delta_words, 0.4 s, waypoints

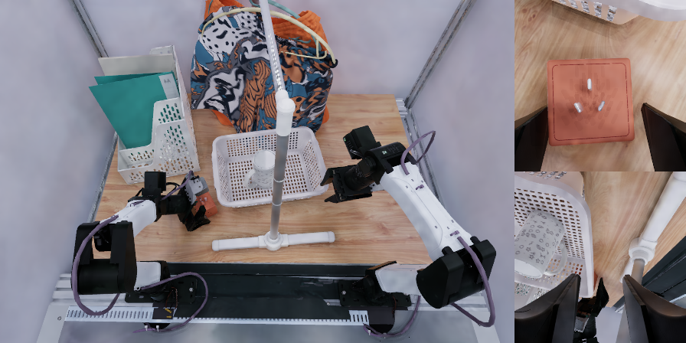R 193 772 401, -17 96 21, 17 24 -96, 40. L -182 926 415, 73 59 34, 46 -7 -88, 83. Camera 956, 0 86 52, 100 1 0

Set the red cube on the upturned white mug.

R right 0 tipaway 0 open 1 L left 1 down 1 away 11 tipaway 2 ccw 1 tipleft 2 close 63
